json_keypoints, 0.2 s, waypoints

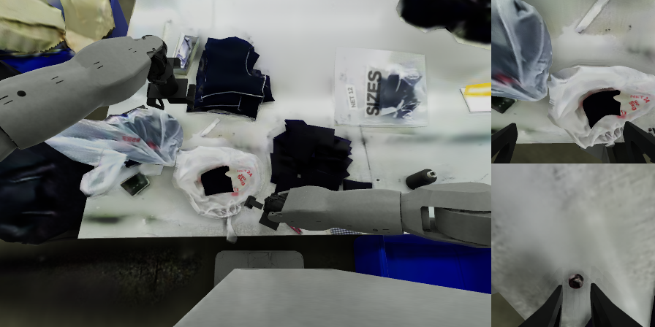R 298 -25 18, 0 0 -100, 90 -43 0, 23. L 595 283 313, 1 -1 -100, -1 -100 1, 90. Base. Head 0 69. Camera 159 62 955, 36 1 -93, 0 -100 -1
{"right": {"points": [298.0, -25.0, 137.9, 278.6, -15.6, 17.9, 317.6, -34.1, 17.9]}, "left": {"points": [593.5, 284.3, 432.8, 594.5, 228.6, 313.2, 595.3, 338.2, 312.4]}, "base": [0.0, 0.0, 0.000], "head": [0.000, 1.205]}

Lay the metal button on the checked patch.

{"right": {"points": [300.2, -23.8, 132.7, 283.1, -13.0, 12.4, 322.0, -31.6, 13.0]}, "left": {"points": [592.7, 284.0, 433.1, 594.5, 228.0, 313.7, 595.3, 337.4, 312.5]}, "base": [0.0, -0.4, 0.000]}
